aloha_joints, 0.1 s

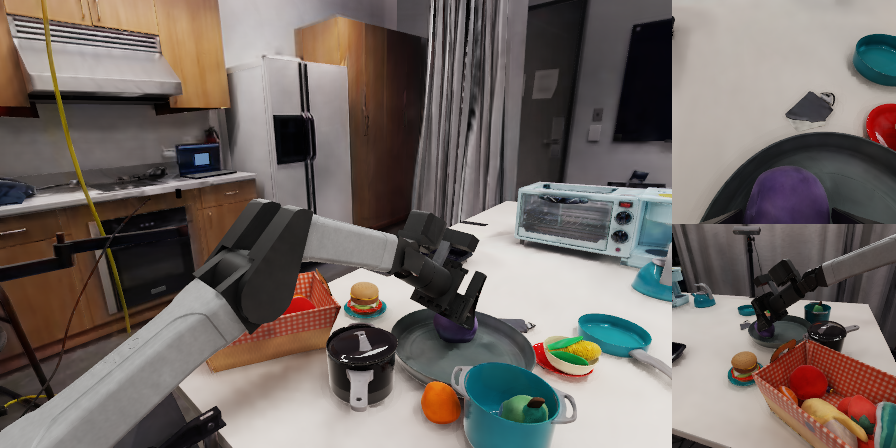R joints 5 156 134 -14 9 6, 680 33 52, 81 -9 -58, -11 -99 0, 74. Camera 120 -319 423, 59 76 -26, 78 -62 -4
[0.081, 2.717, 2.336, -0.247, 0.156, 0.111, 1.00]

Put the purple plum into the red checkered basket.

[0.081, 2.718, 2.336, -0.247, 0.156, 0.111, 0.46]
